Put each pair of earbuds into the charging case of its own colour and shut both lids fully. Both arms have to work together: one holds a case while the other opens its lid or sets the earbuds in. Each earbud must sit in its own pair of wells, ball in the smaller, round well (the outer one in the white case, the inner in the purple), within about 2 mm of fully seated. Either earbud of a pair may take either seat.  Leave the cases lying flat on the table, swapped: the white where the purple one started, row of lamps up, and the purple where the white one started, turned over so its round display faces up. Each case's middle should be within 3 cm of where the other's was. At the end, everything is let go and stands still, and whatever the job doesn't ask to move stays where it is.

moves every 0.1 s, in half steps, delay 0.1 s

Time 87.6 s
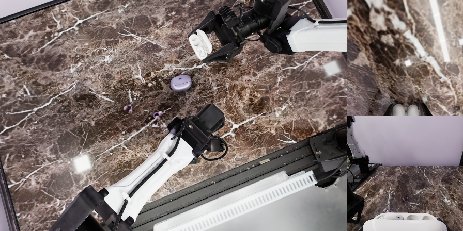C579 R515637316409504458458500591069 L500687259504600500501500400029

L500500500500500500495
L500500500500500500495
L500500500500500500495
L500500500500500500495
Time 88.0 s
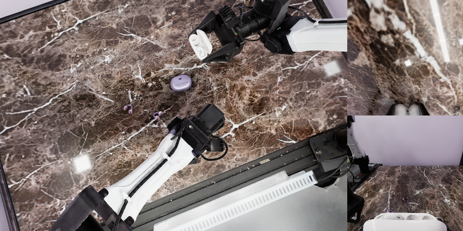C579 R515637316409504458458500591069 L500687259504600500501500400026

L500500500500500500508
hold
hold
hold
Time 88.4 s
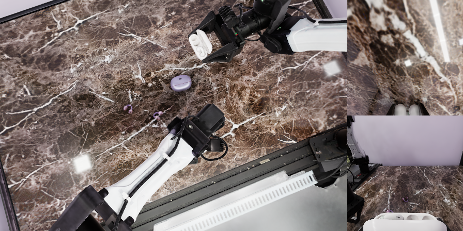C579 R515637316409504458458500591069 L500687259504600500501500400026

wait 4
L500496500
L500494500
L500494500500544500500
L500494500500588500500
L502494501500628500500
L501494503500648500500
L501494503500658500500
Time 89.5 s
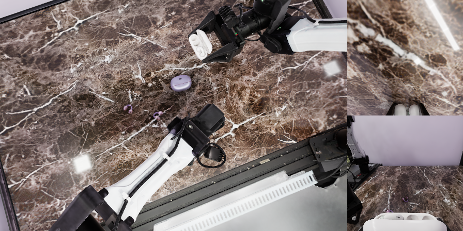C579 R515637316409504458458500591069 L499687261504600498465500406026

L501494503501662498500
L501494503500620500500
L501494503500578500500
L501494503500540500500
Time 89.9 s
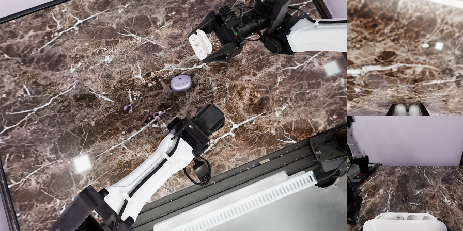C579 R515637316409504458458500591069 L500687265502600496415499447026

L501494503500520500500
L501494503500510500500
L501494503
L501494503
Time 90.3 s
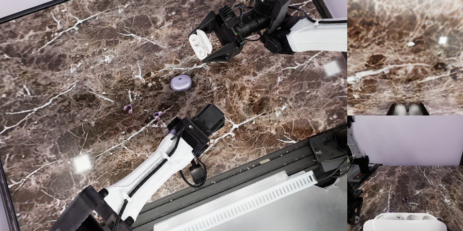C579 R515637316409504458458500591069 L501687265502600495409499458026

L501494503
L503494503
L503494503
L501496503
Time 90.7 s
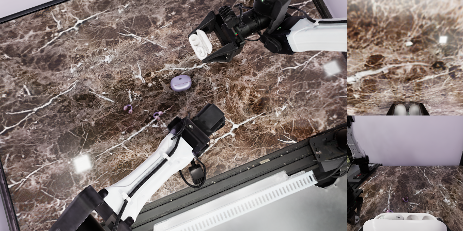C579 R515637316409504458458500591069 L501686265501600495408499460026

hold
hold
hold
L500502500500498500521
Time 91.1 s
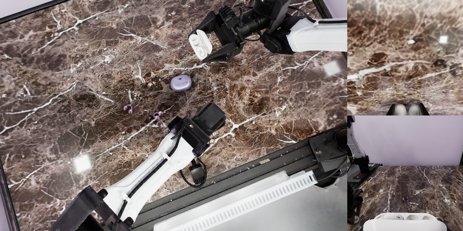C579 R515637316409504458458500591069 L501686266502600495408500460026

L500502500500498500521
L500502500500498500515
hold
hold
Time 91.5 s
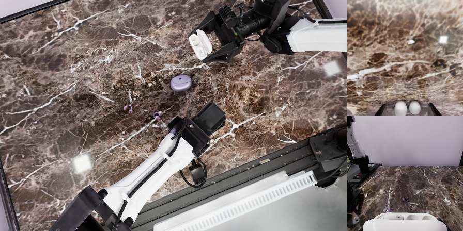C579 R515637316409504458458500591069 L501686266502600495409500460046

hold
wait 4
L500482500
L500462500
L500436500
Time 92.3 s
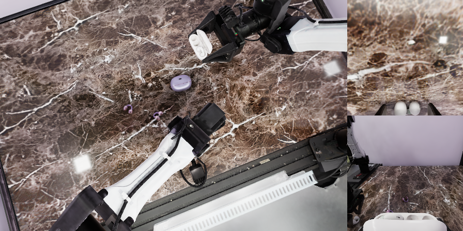C579 R515637316409504458458500591069 L501686265501600495409499459046

L502414501
L500426500503456499500
L497442497503412499500
L494458493503372499500
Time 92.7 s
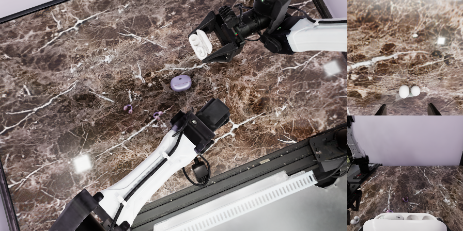C579 R515637316409504458458500591069 L501680266501600494412498452046

L497462497505352498500
L502464501508340497500
L504464501508336497500
L503464503510332497500
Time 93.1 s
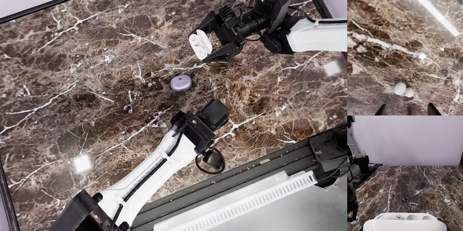C579 R515637316409504458458500591069 L499680261501600495460496408046

L503462503510332497500
L503464503510330497500
L505464504510330497500
L505464504510330496500
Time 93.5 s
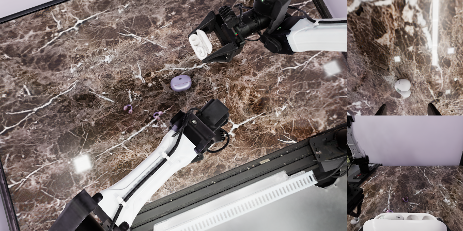C579 R515637316409504458458500591069 L500679256500600498536499407046

L507464505510330496500
L507464505510330496500
L507464505510330496500
L506464507512330498500
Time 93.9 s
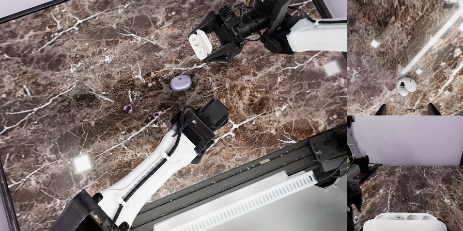C579 R515637316409504458458500591069 L505680254497600500591503459046

L506464507512330498500
L511464494498376495500
L516464483489420491500
L519466475482460486500
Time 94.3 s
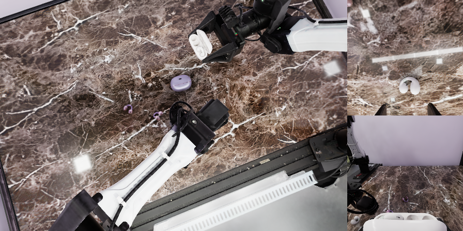C579 R515637316409504458458500591069 L509679255495600498596505528046

L516468483486480486500
L511474483487490488500
L510478487487494490500
L508478486487496490500
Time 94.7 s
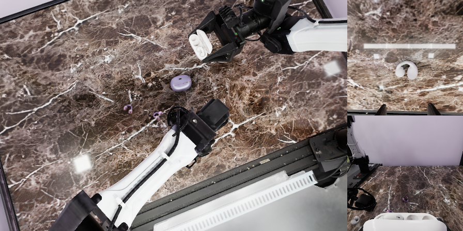C579 R515637316409504458458500591069 L513677251501599489592504538046

L507480488485496490500
L506488485484498491500
L503490486486498492500
L503492493490500494500
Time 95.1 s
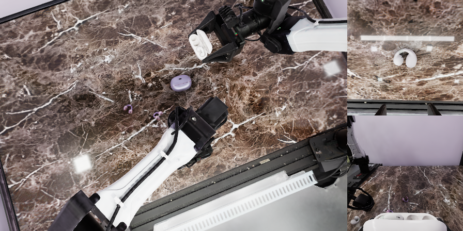C579 R515637316409504458458500591069 L514675249505598482592502540046

L499494497493500495500
L497494501
L496494505
L496494505
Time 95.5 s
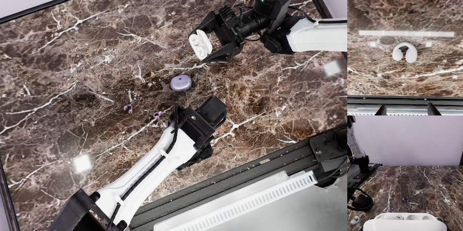C579 R515637316409504458458500591069 L515674248508597478591502541046

L498496506
L499496504
hold
hold
